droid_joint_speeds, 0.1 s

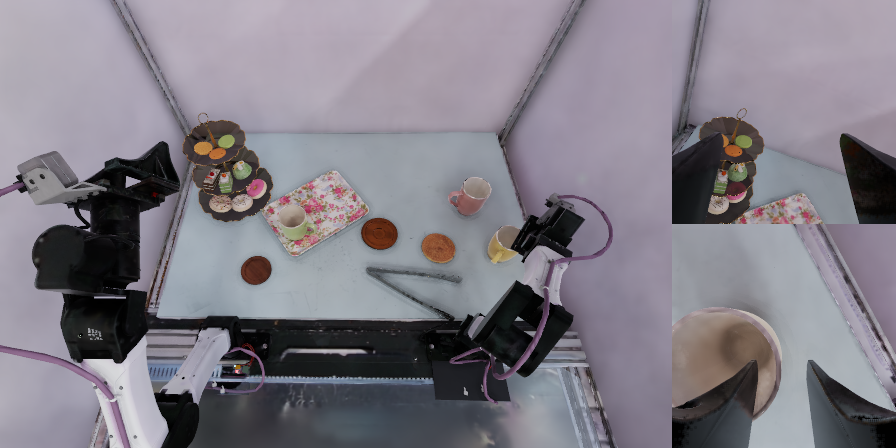R joints -38 69 41 -18 -7 -6, 253 -490 102, 60 -34 -72, -50 -87 -1, 32. L joints 0 42 92 -35 -10 -19, 178 330 553, 95 18 26, 7 -93 37, 83. Camera -176 9 951, 51 2 -86, 1 -100 -2

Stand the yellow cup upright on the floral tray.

[-0.01, 0.08, -0.05, 0.11, -0.01, 0.00, 0.62, 0.05, 0.00, 0.00, 0.00, 0.05, -0.01, 0.00]
